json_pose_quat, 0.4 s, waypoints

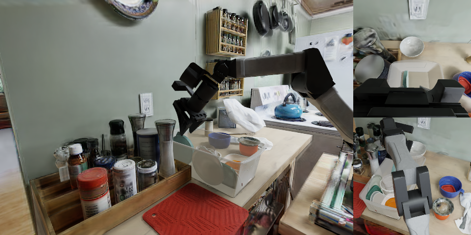R 461 333 129, 67 9 -74, 8 -100 -5, 48. Camera 23 757 312, 74 -64 -21, -65 -76 -2
{"arm": {"position": [0.461, 0.333, 0.129], "rotation": [0.036, -0.932, -0.027, -0.361], "gripper": 0.048}}

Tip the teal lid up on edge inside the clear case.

{"arm": {"position": [0.469, 0.353, 0.130], "rotation": [0.052, -0.921, -0.038, -0.383]}}
